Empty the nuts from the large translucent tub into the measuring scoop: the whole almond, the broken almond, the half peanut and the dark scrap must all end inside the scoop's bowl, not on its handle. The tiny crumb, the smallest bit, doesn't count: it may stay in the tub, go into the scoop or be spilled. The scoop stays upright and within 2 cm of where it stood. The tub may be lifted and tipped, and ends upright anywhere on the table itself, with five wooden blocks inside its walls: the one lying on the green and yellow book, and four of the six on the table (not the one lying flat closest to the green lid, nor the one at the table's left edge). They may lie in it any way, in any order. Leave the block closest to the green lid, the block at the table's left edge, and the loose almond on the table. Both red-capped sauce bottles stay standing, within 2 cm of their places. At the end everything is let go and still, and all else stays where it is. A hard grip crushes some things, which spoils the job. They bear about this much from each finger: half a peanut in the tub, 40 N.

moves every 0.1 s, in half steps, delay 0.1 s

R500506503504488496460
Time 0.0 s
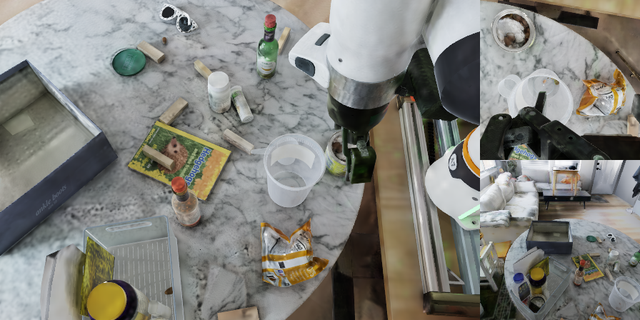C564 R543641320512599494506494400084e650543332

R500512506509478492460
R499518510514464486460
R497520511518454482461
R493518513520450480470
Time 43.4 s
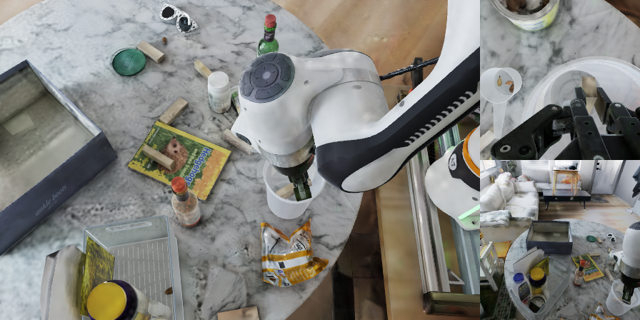C564 R531682327525597503517499401014e600536331

hold
hold
R501502501501498499514
R501500501501498499508
R501500501501500499508
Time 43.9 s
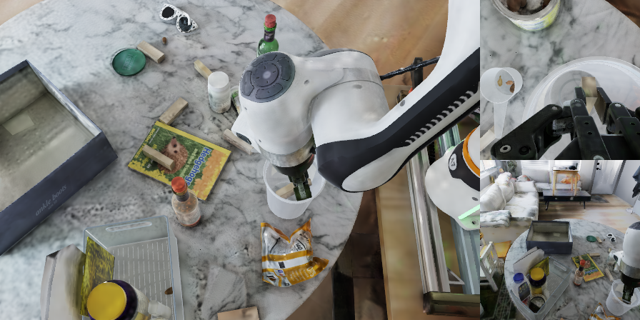C564 R531682327525597503517499401018e600536331

hold
R501466499
R501434499
R499396499
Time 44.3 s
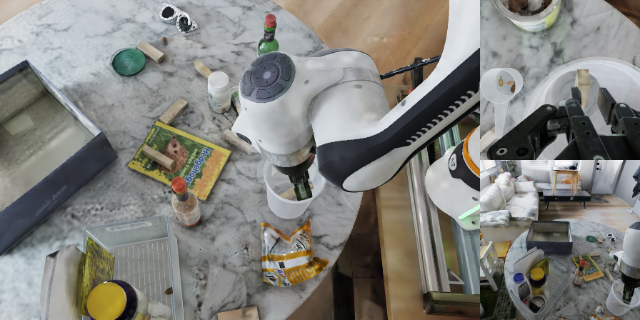C564 R531681327526597504517499402022e602536331

R496370499
R482384521499508501500
R469408542499514501500
R466440551499516499500
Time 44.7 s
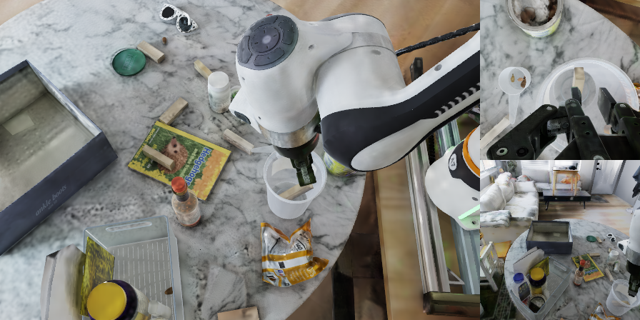C564 R530666328525597503516499401022e612535332

R459472566499520496500
R450492572499522493500
R443506579499524493500
R452510559500518492500
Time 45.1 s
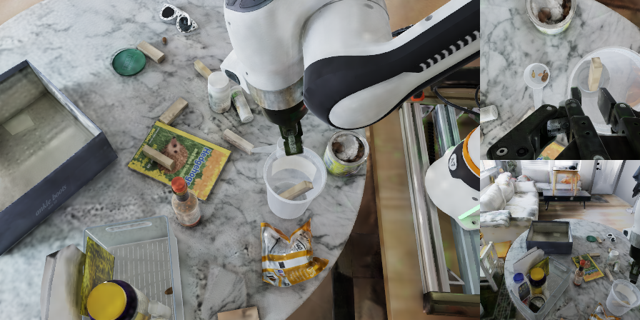C564 R526660338524597500505499400022e613535334

R449514562500518492500
R445514563500520492500
R439512572499522493500
R449510556499518493500
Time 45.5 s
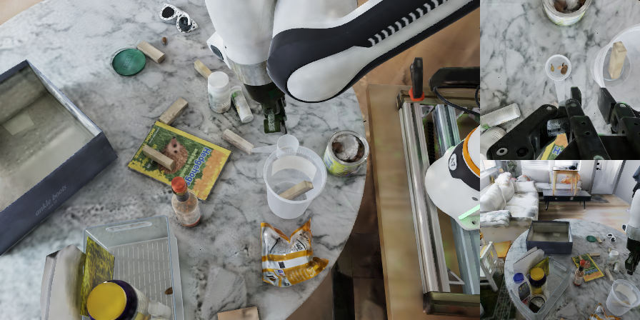C564 R520662348525597498495499400022e605536335

R447510558497520492500
R443512559496522493500
R436512566496526493500
R446512551494522494500
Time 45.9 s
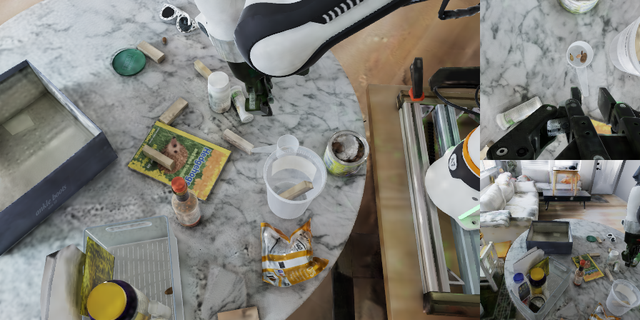C564 R514662358526596496485499401022e597537336

R445514552496522493500
R442518555494524494500
R435518565494526494500
R445516549494522494500
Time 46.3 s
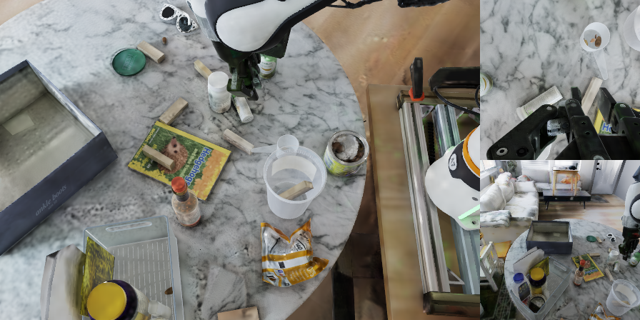C564 R508664368526596492475499403022e589540338

R443520554496522493500
R439524555496524493500
R433526563494528494500
R442524549496524496500
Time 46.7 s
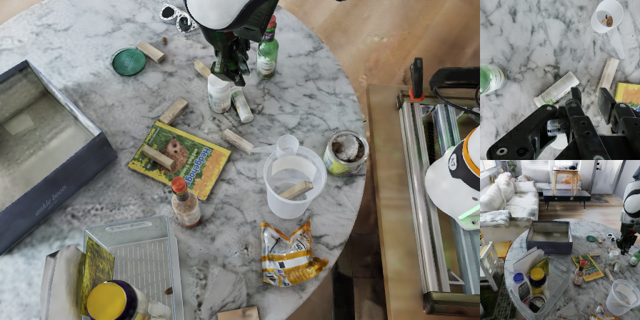C564 R502665377527596489465499406022e580543341

R440528554496524496500
R439532555497526494500
R432534562496528493500
R443530548497522494500e432556537
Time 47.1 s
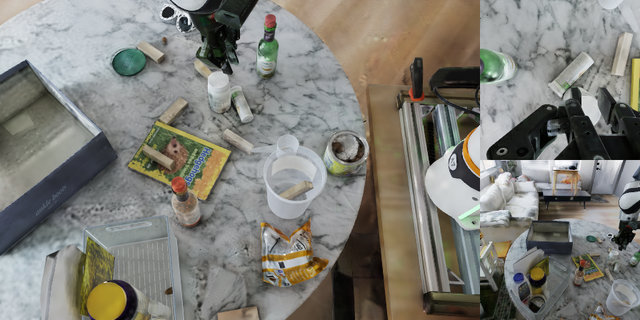C564 R496668386526596486455499411022e572548344

R439536552496524496500e432562542
R436538552496526496500
R430542558493530496500
R440536542493524496500
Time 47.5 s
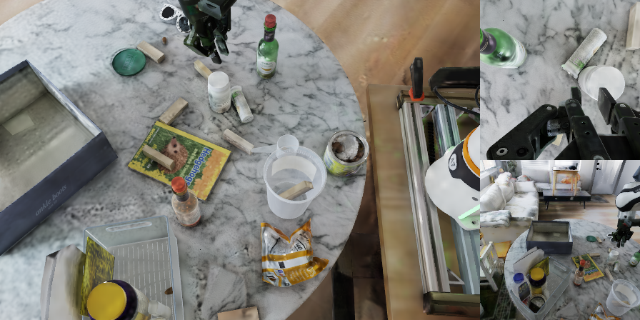C564 R491672396525595483446500416022e565555349

R438540545493524496500
R436542546496524496500
R433540546494524497500
R438540542494522497500
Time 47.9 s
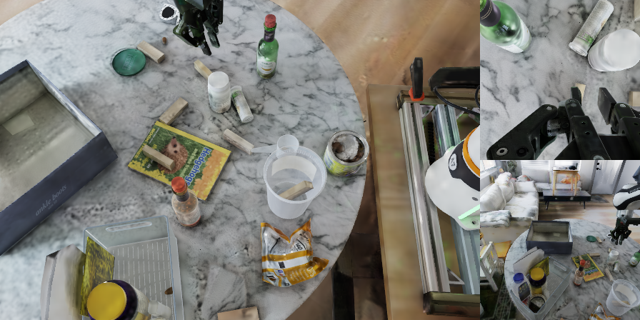C564 R485676405524595480437500422022e558563354

R445538535494520497500
R450534527494518497500
R453528518494514497500
R458524511493512499500
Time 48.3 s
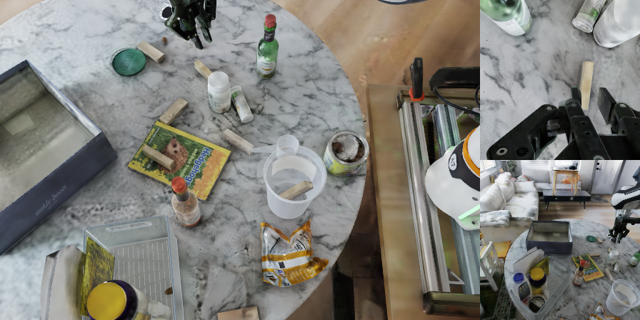C564 R481679412524595478431501428022e553570359

R462522507494512500500
R465520504494512500500
R466520503494510500500
R467520501494510500500
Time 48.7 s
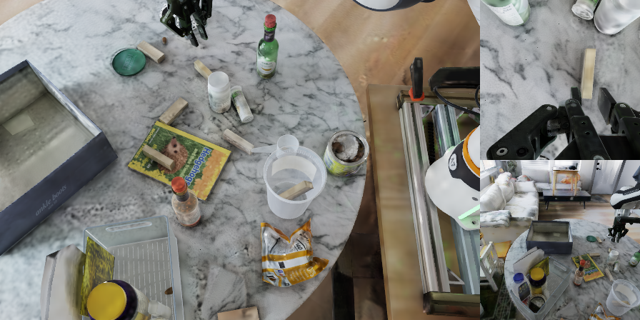C564 R478681416523595477428501430022e551575362

R469520500494510500500
R472518494494508500500
R476516490494506500500
R477514486494506500500
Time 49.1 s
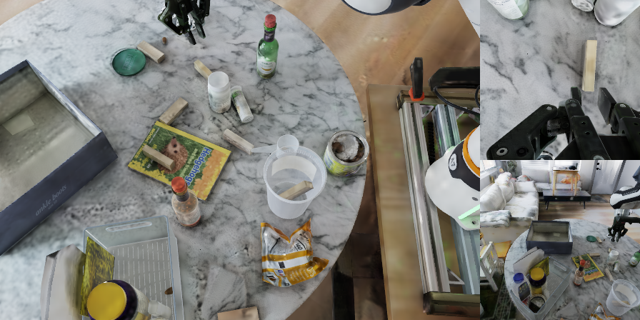C564 R477682418523595477427501432022e550578363

R479512484493506499500
R480512483492504500500
R482512484493504501500
R483512489496504501500
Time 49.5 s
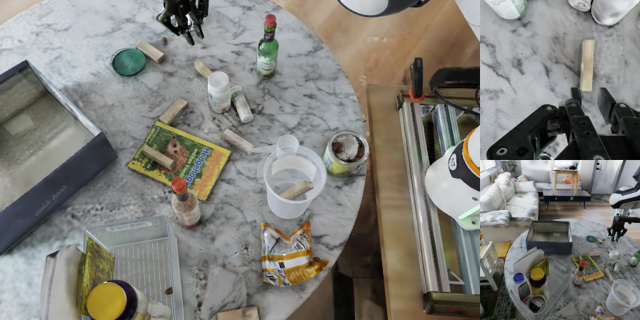C564 R475682417523594476426501432022e550579364

R490508493
R494504497
hold
hold
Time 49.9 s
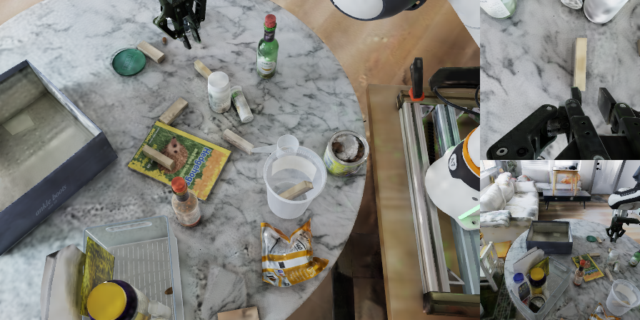C564 R474684416522594474425499434022e549581364

R501496499
hold
hold
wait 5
R506524497500500500511
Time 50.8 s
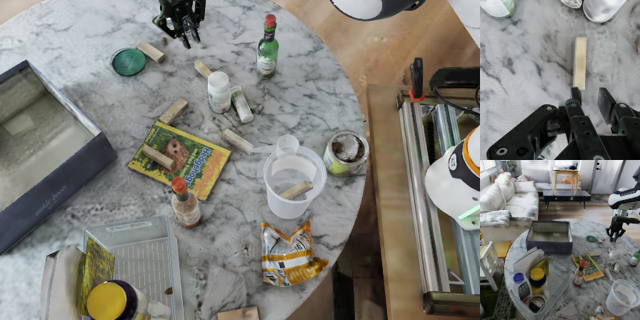C564 R473684416522594474425499434022e549581365

R509546494500500500511
R507550496500500500508
R506558497
R500558500
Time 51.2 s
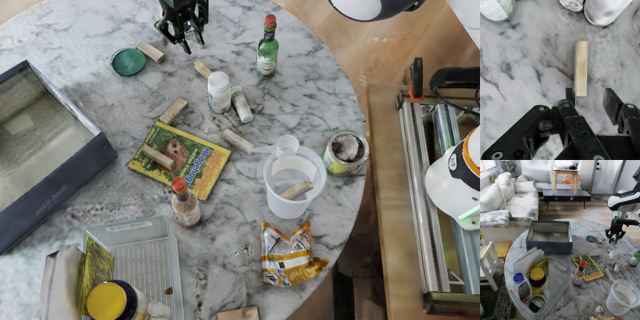C564 R475687415523593473425499434033e548582365

R499552501
R497538503
R497524506
R496516507
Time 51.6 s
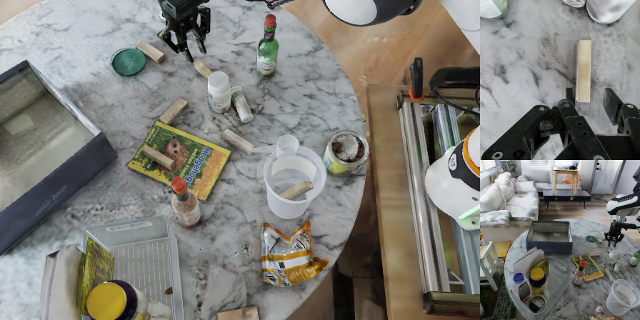C564 R476693414524593472425500434033e548584365

R496512507
R497520506
R499528504
R501532501
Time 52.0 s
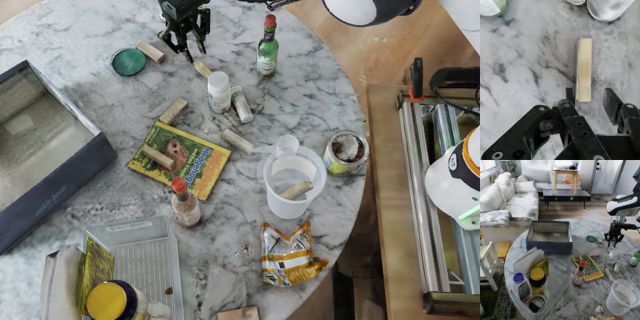C564 R475693414523593473425500434033e547584365

R500528500
R499526501
R499526501
R499526501
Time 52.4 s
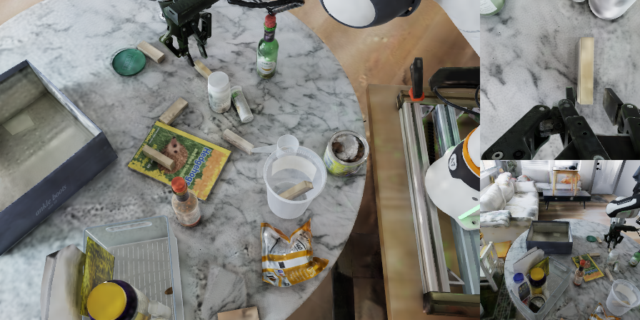C564 R476696414523593473424500435033e547585365

R500528500
R499522501
R500518503
R499512504
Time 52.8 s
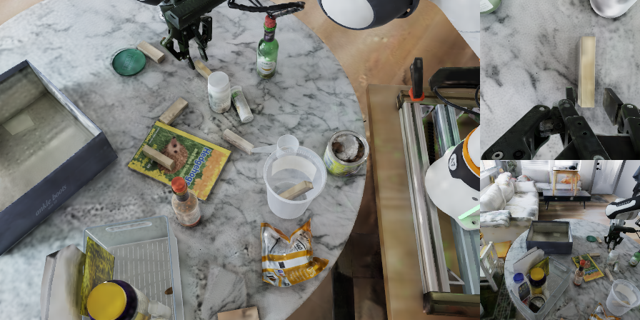C564 R476699413523593473424500435033e547585365

R499510504
R499510504
R499510504
R499508501
